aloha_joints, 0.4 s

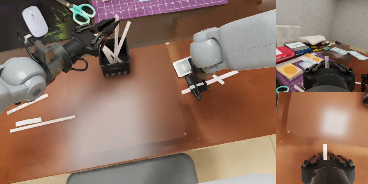R joints 45 60 -129 97 51 -19 -25, 419 -232 12, 1 0 -100, 98 21 1, 21. L joints 149 51 -78 -95 -94 -24 0, 569 -29 230, 56 -79 -25, -79 -60 14, 14. Camera 113 -11 1061, 29 -5 -95, -17 -99 0
[2.602, 0.898, -1.361, -1.659, -1.638, -0.425, -0.004, 0.15, 0.784, 1.047, -2.247, 1.689, 0.888, -0.326, -0.435, 0.23]

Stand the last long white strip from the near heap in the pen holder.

[2.540, 0.817, -1.317, -1.742, -1.598, -0.391, -0.006, 0.34, 0.776, 1.053, -2.242, 1.680, 0.892, -0.325, -0.444, 0.13]
